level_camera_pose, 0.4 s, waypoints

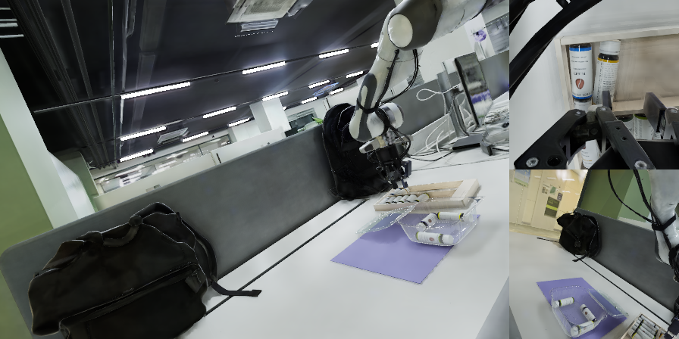R 486 322 982, 1 100 -2, 49 -2 -87, 34. Camera 377, -2 5 100, 93 38 0
R621581495501600498549498413034

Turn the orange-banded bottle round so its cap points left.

R624582501500600500551500414033
